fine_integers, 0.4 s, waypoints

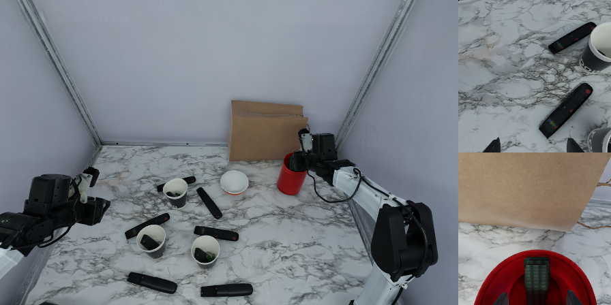R 521 -314 181, 76 13 -63, 16 -99 0, 41. L 290 338 224, 68 -14 -72, -21 -98 0, 50. Camera -88 -29 853, 68 -2 -73, -1 -100 2
52137,-31436,18085,-27653,-2287,-13130,4124,29005,33765,22405,28263,-2959,11475,4974

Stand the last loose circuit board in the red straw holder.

48595,-32019,23470,-27387,-2301,-13714,4228,29005,33764,22406,28255,-2958,11491,4980
